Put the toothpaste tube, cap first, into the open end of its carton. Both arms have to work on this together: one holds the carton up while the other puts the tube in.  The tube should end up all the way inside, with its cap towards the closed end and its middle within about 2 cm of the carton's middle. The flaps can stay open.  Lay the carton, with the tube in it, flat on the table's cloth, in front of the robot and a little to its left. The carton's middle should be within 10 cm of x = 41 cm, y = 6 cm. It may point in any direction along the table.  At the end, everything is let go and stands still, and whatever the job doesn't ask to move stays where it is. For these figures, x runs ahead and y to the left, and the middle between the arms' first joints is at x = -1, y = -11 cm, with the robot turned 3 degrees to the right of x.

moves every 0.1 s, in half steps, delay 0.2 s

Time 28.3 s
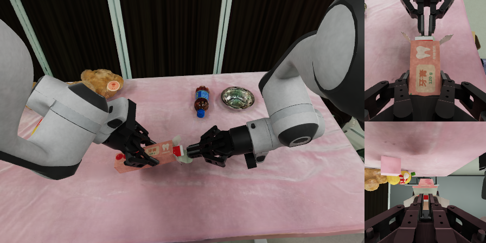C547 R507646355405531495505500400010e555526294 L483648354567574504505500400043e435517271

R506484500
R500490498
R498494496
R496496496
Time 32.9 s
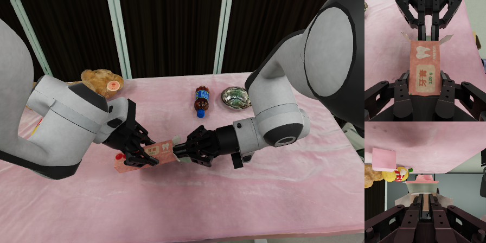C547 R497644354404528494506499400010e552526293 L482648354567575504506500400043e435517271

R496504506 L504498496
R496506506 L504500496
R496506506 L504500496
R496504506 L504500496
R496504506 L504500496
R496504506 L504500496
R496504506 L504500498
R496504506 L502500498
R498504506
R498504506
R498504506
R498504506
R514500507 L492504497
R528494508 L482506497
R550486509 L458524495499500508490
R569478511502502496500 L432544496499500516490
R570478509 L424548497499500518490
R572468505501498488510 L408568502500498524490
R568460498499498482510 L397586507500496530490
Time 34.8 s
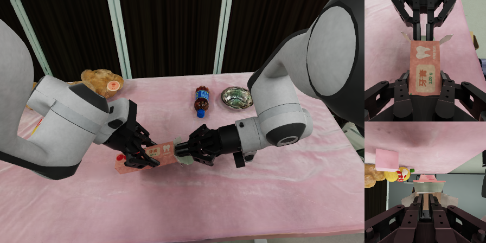C547 R500644355404529495505500400010e553525292 L482649353566575502504499400043e435517271

R556462496497498482509 L405584510500496528490
R551456493497498478525 L403596510500496530490
R547456489498498476525 L403604510500498532490
R543464487495498478523 L409596510500498530490
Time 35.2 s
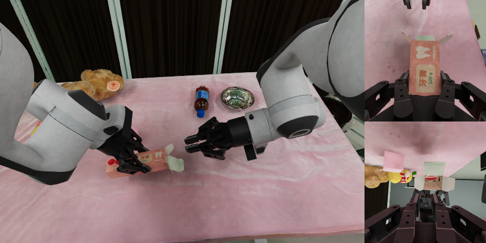C547 R506640357406535496505502400021e555523287 L476654352560580502505499400043e435517273

R537468486495500480536 L413594508498500530490
R533476484495500482525 L419586511500500528490
R529484484495500482524 L423580515500500528490
R527490484495498486511 L433568516500500524490
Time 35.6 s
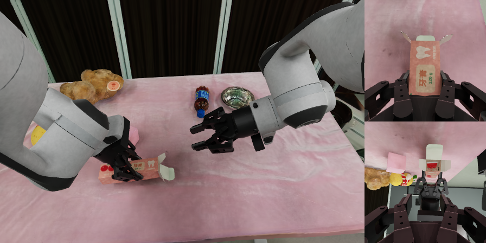C547 R509634357410543496505503400053e556519279 L470664351552585502505499400043e437519279

R525492484495498488515 L437560516501500520490
R525494486495498490515 L439554516501502516490
R525496488495500490514 L439550516503502514490
R523498487495500492500 L437548516503500514490
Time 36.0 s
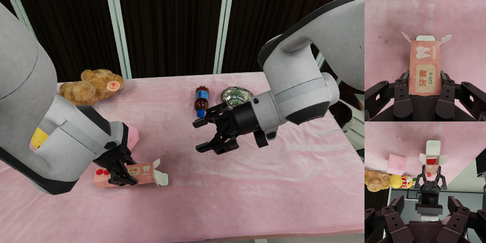C547 R510632357412548496505503400077e556518275 L466669351547588501506498400043e438520283

R523498487495500492500 L435546516503498512490
R523498487495498492500 L433546518501498512490
R523498487495498492500 L431546518501498510490
R519496491496500496500 L435542518503498510490
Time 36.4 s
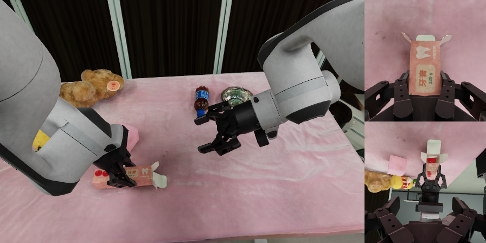C547 R510632357413549497505502400085e556517274 L464671350546589501504499400043e438521285

R516496493 L439540516503498510490
R512498495 L445536516501496510490
R508500497 L449534517501496510490
R504502500 L449534517501496510490
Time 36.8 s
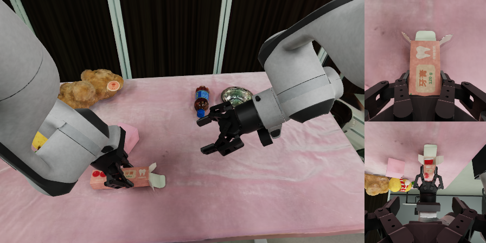C547 R512632356414552495506501400085e557517272 L462673350546589501504499400043e438522286

L449534517501496510490
L455532513501498508490
L469524508
L486514505
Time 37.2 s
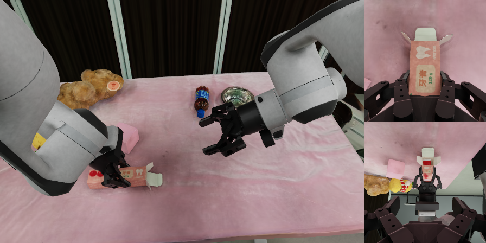C547 R513632355415552496505500400085e557517272 L459674352543590502505500400043e438522287

L498504502
L498504500
L498504500
L498504500
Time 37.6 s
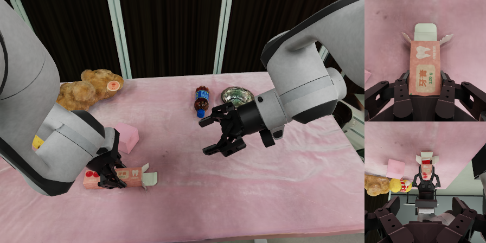C547 R513632355414552496505500400085e557517272 L456676352542591502505500400043e438523290

L498504500
hold
L498504500
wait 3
L498504500500500502522
L498504500500500502522
L498504500500500502522
L502502500500500500515
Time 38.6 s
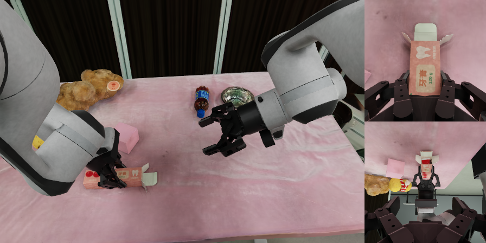C547 R513632355414551496505500400085e557517272 L456676352542591502505500400047e438524290

L506498498
L508492499
L508490497
L508490497
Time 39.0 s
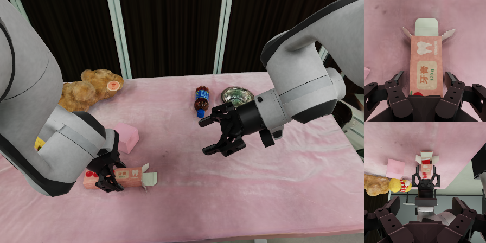C547 R513632355414551495505500400085e557517272 L455678353541591502505500400065e438524291

L508490497
L508490497
L508490497
L506490496
L496464498500500498507
L484438497500500500507
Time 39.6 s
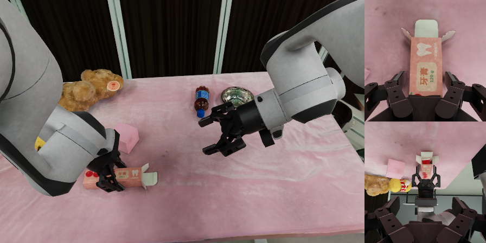C547 R513632355414551495506500400085e557517273 L456678353542591502505500400065e438524291

L468398492500500500512
L455366487498498502506
L451362481498496500512
L453372477500496500507
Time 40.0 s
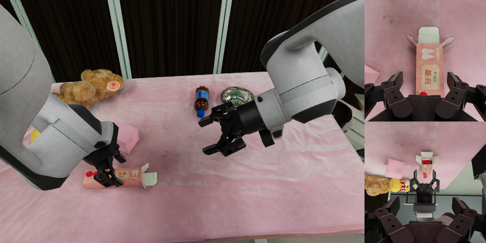C547 R513632355414551495506500400085e557517273 L455670355542591502503500400075e436521284

L466418474498496500506
L476460474
L481494477496498504500
L483510481494498506500
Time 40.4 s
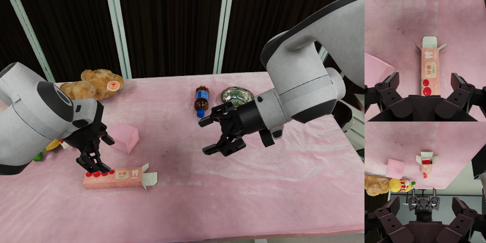C547 R513632355414551495506500400085e557517273 L451651355544590504504502400084e430516267

L483514487493498508500
L483512491493498508500
L484508495496498506500
L488506497
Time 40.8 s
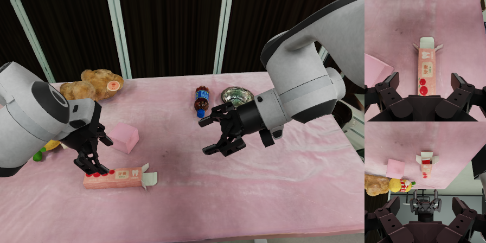C547 R513632355414551495506500400085e557517273 L450651353544590503505501400084e429515264

L492504499
L496504500
hold
hold
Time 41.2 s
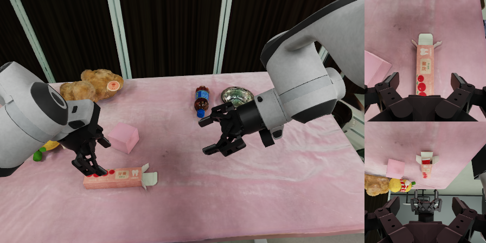C547 R513632355414551495506500400085e557517273 L449651352542591502505500400084e429515264

hold
hold
hold
hold
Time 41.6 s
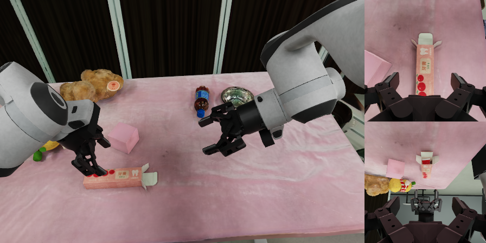C547 R513632355414551495506500400085e557517273 L448651352542591502505500400084e429515264

hold
hold
hold
hold
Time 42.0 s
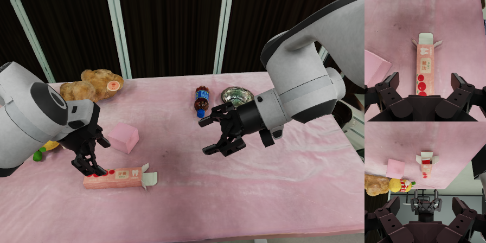C547 R513632355414551495506500400085e557517273 L448651352542591502506500400084e429515264

hold
hold
hold
hold
